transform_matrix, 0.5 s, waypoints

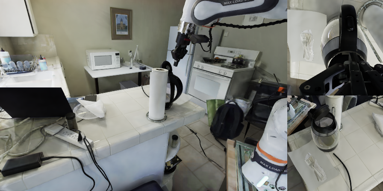R 512 -106 301, 19 -5 -98, 29 96 0, 0. Camera 275 674 468, 45 -79 -42, -86 -50 3
matrix: -0.940 0.285 0.187 0.512 0.281 0.958 -0.053 -0.106 -0.194 0.003 -0.981 0.301; gripper: 0.000

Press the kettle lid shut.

matrix: -0.940 0.287 0.186 0.515 0.282 0.958 -0.050 -0.107 -0.193 0.005 -0.981 0.305
